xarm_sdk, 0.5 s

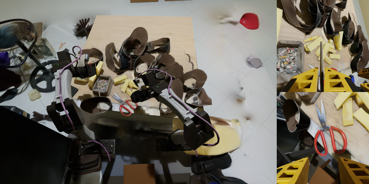R 250 -14 145, 19 58 -79, 47 -76 -44, 39. L 391 216 224, 46 -62 -64, -25 -78 57, 4. Camera -145 -29 963, 47 0 -88, -4 -100 -2
right.set_servo_cartesian([249.6, -13.6, 145.4, -150.9, -24.7, 18.6])
right.set_gripper_position(357)
left.set_servo_cartesian([391.4, 215.6, 224.3, 138.2, -30.9, 6.7])
left.set_gripper_position(37)

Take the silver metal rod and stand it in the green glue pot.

right.set_servo_cartesian([240.6, 1.2, 118.5, -166.3, -20.1, 31.3])
right.set_gripper_position(430)
left.set_servo_cartesian([411.1, 298.5, 232.7, 155.2, -36.4, -4.5])
left.set_gripper_position(0)
